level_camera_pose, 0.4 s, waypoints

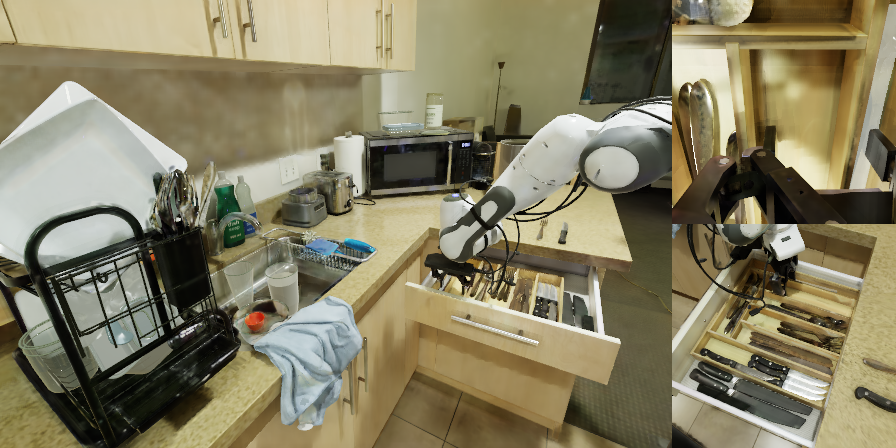R 357 623 935, 10 99 14, -83 1 56, 65. Camera 498, -2 37 93, 100 6 0
R589656484510599514417501556065

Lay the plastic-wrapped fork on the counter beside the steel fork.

R589658484515598511417506556065
